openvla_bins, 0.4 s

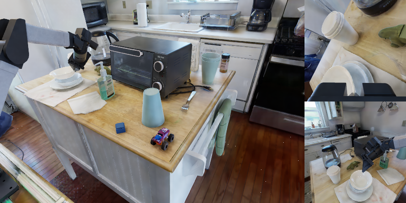R -409 -166 906, -41 15 90, 83 48 30, 2. Camera 423, -5 -84 -54

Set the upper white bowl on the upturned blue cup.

124 128 121 125 127 131 0
